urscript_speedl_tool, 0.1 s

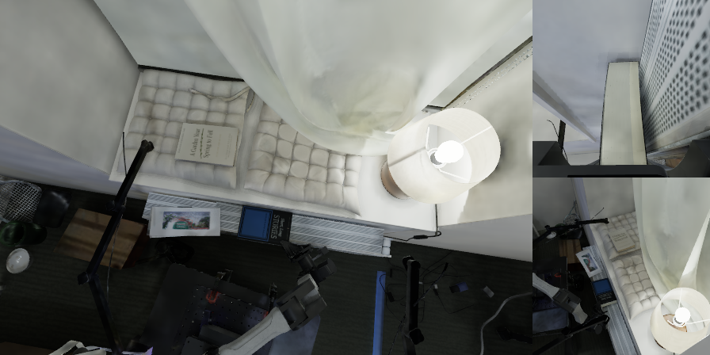R 66 1214 14, -50 6 86, 0 100 -6, 42. Camera 1046, 0 97 24, 100 0 0

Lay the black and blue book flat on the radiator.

speedl(in_tool([0.003, -0.004, -0.006, -0.02, 0.00, 0.07]), a=5)
rq_move(253)
